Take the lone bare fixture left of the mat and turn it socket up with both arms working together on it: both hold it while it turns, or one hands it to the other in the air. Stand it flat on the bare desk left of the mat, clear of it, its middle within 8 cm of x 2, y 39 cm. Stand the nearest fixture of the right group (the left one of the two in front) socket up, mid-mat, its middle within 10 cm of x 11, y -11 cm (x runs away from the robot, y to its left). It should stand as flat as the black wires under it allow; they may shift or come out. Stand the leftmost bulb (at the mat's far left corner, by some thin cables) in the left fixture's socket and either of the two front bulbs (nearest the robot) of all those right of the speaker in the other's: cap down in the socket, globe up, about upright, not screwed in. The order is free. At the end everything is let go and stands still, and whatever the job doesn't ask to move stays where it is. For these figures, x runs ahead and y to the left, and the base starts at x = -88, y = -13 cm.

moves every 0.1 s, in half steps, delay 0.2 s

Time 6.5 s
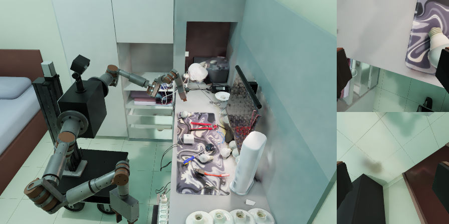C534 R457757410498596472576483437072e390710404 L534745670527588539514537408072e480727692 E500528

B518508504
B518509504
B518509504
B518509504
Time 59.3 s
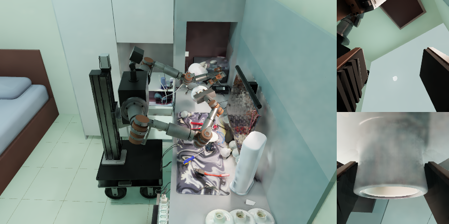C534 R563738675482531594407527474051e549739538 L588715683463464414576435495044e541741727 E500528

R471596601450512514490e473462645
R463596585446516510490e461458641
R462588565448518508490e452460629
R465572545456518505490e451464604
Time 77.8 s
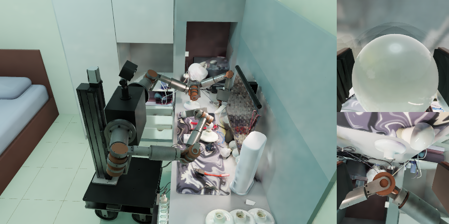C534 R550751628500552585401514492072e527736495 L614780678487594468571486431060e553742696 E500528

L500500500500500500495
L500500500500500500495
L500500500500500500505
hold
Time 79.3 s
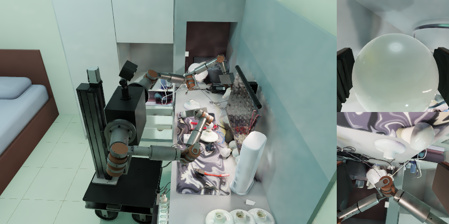C534 R550751628500552585401514492072e527736495 L633757712532589468539457419061e544733729 E500528

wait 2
L498498498500502500500e498498502
L491492495502512498500e497494510
L481482488504526496500e492486519
L470474483505538491500e489480527
L460470480507548489500e484474536
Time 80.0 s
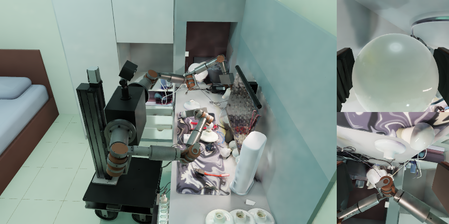C534 R550751628500552585401514492072e527736495 L631756710530589466530457415061e543732731 E500528

L447470478507556491500e481466542
L433470475507562491500e477462545
L421472473505566491500e471460547
L406480472503572494500e467458548
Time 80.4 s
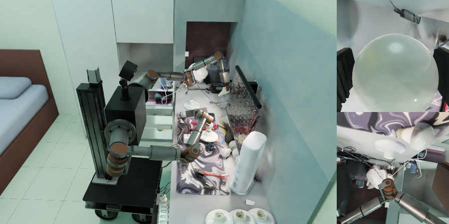C534 R550751628500552585401514492072e527736495 L620749704521589458489460409061e539725739 E500528

L397484477502574496500e465456548
L389486480498572498500e463458546
L383490483492568499500e459460545
L384492487488564501500e458462541
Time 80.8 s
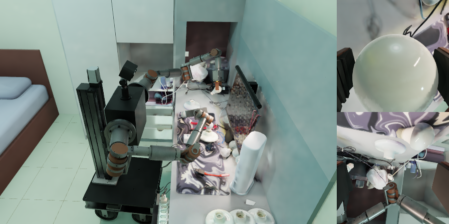C534 R550751628500552585401514492072e527736495 L598745698499588453441461429061e533717748 E500528

L386490490486558504500e462462534
L394488491485550506500e465466530
L409488496485542506500e468472524
L425490498487534506500e474478519
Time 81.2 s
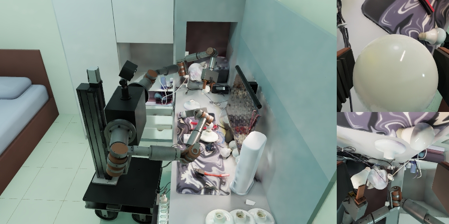C534 R550751628500552585401514492072e527736495 L574743695475582449418454467060e525709756 E500528

L445492498488524503500e479484514
L468494500492512503500e487490509
L488498501e494496505
hold
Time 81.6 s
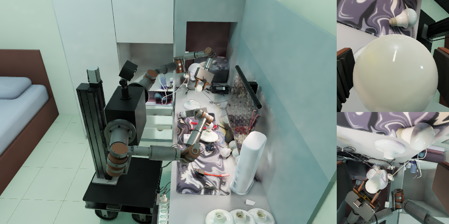C534 R550751628500552585401514492072e527736495 L562741694463577448415450487060e521706759 E500528

hold
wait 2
L498502500500502500500e500500500
L494506501496508500500e500500500
L488510501488514501500e500500500
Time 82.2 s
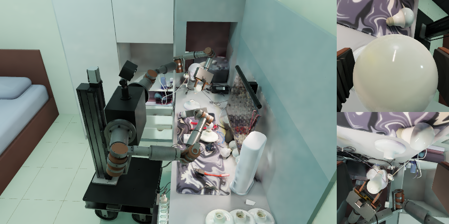C534 R550751628500552585401514492072e527736495 L561741694462576448415449487060e520705759 E500528

L484514502484518502500e500500500
L482516502480522504500e502498498
L480516502476524503500e504498498
L478516504472524501500e502498500
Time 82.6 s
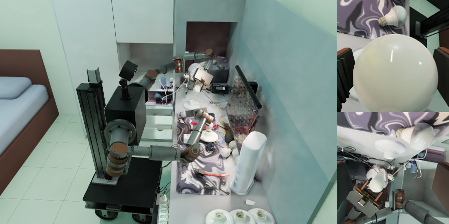C534 R550751628500552585401514492072e527736495 L558744694454570445415448506060e520705759 E500528

L478516504470522501500e502498498
L482516504468520502500e504500498
L485514506468518498500e504500498
L487512506470514497500e502500500
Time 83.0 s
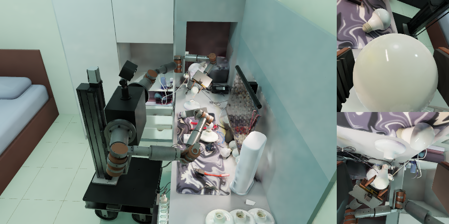C534 R550751628500552585401514492072e527736495 L554746695444556439418453532060e521705759 E500528

L490510505473510497500e502500498
L494508505477508496500e502500500
L494506505484506498500e502500500
L496504502490502499500e500500500
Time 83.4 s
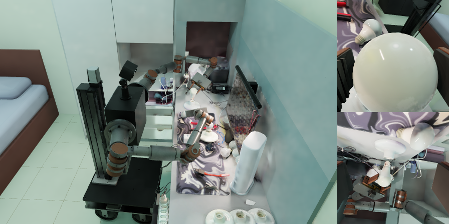C534 R550751628500552585401514492072e527736495 L552748696440545434420464548060e522705758 E500528

Le498500500
hold
hold
hold
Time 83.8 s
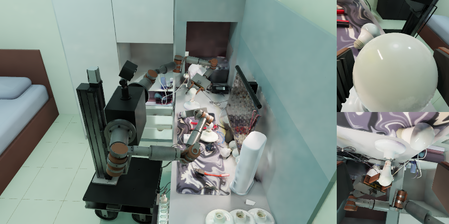C534 R550751628500552585401514492072e527736495 L551749696439542433421466551060e522704758 E500528

hold
L500508502504500498500e498498502
L498524502511500495500e494496505
L498526502511500493500e492496505
L498512502506500497500e496498502
hold
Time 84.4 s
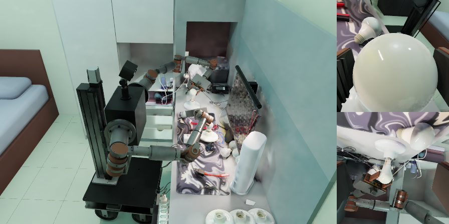C534 R550751628500552585401514492072e527736495 L551752697441548435419466549060e521704759 E500528

hold
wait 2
L500504500e500500500
L498512500e500502500
L498514500e500504500
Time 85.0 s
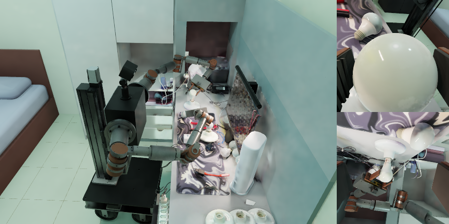C534 R550751628500552585401514492072e527736495 L551753697441548435419465548060e521704759 E500528

L498508500e500502500
hold
hold
hold
